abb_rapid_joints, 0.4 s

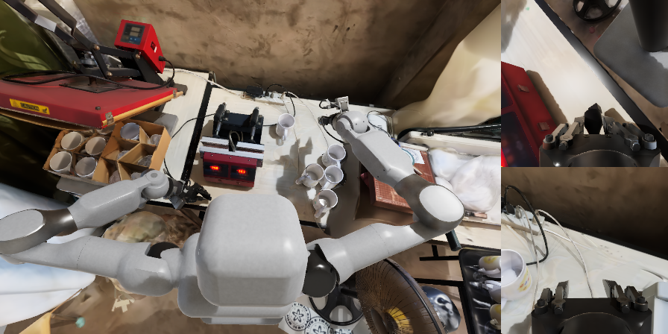R joints -118 -27 77 93 110 -39 17, 639 -370 173, 62 2 -79, 19 -97 12, 50. L joints -76 -15 132 -131 -3 -7 37, 295 161 44, 10 -47 -88, -64 64 -42, 26. Camera 11 -29 1108, 37 0 -93, 1 -100 1
T_ROB_R: MoveAbsJ [-118.0,-26.6,77.0,93.1,109.7,-39.2,17.1], vmax, fine, tool0;
T_ROB_R: g_MoveTo 49.8;
T_ROB_L: MoveAbsJ [-76.0,-14.9,132.1,-130.6,-2.6,-7.5,37.0], vmax, fine, tool0;
T_ROB_L: g_MoveTo 25.8;

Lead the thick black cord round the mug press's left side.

T_ROB_R: g_MoveTo 49.5;
T_ROB_L: MoveAbsJ [-69.6,-25.4,125.8,-120.7,4.7,-13.4,35.6], vmax, fine, tool0;
T_ROB_L: g_MoveTo 0.0;
